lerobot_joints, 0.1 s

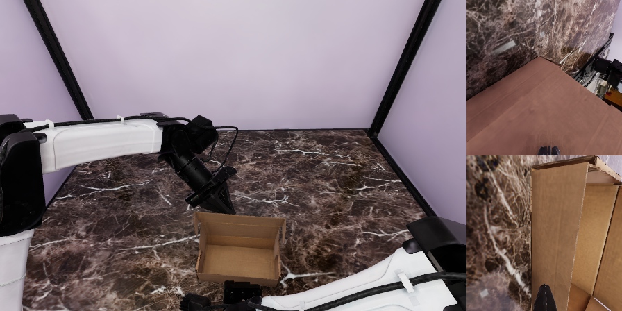R joints 96 123 82 -49 50 3, 114 -5 42, 76 3 -65, 65 -4 76, 0. L joints -41 121 99 -57 48 -30, 246 14 126, -41 -64 -65, -11 -67 73, 0. Camera -87 1 580, 76 0 -65, 0 -100 -1
{"right_j1.pos": 96.4, "right_j2.pos": 123.1, "right_j3.pos": 82.4, "right_j4.pos": -48.9, "right_j5.pos": 50.3, "right_j6.pos": 3.1, "right_grip.pos": 0, "left_j1.pos": -41.4, "left_j2.pos": 120.8, "left_j3.pos": 99.2, "left_j4.pos": -57.4, "left_j5.pos": 48.3, "left_j6.pos": -29.9, "left_grip.pos": 0}

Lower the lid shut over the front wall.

{"right_j1.pos": 96.4, "right_j2.pos": 122.9, "right_j3.pos": 82.6, "right_j4.pos": -48.9, "right_j5.pos": 50.5, "right_j6.pos": 3.1, "right_grip.pos": 0, "left_j1.pos": -41.3, "left_j2.pos": 122.5, "left_j3.pos": 100.9, "left_j4.pos": -59.5, "left_j5.pos": 51.3, "left_j6.pos": -30.4, "left_grip.pos": 0}
